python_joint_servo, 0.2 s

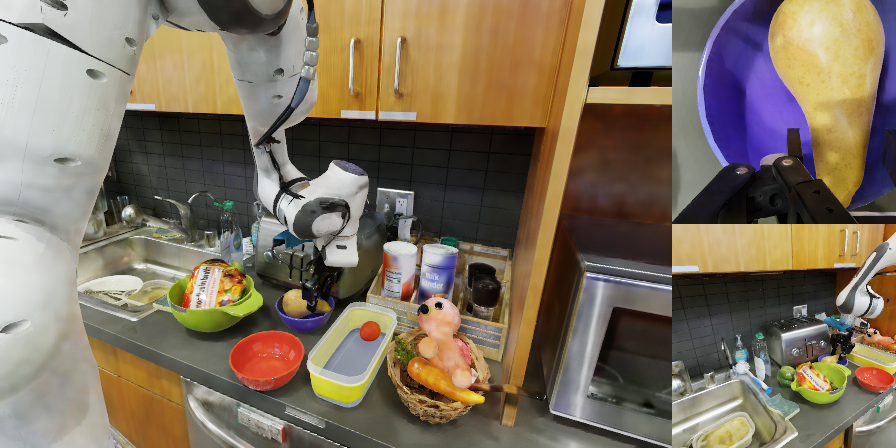R joints -23 21 24 -134 18 158 72, 533 48 59, 8 27 -96, 100 -2 7, 49. Camera -78 -382 502, 80 51 -32, 54 -84 2
arm.servo_j([-0.408, 0.375, 0.424, -2.341, 0.313, 2.756, 1.258])
arm.gripper.move(0.049)

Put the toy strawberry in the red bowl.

arm.servo_j([-0.447, 0.247, 0.441, -2.342, 0.300, 2.600, 1.149])
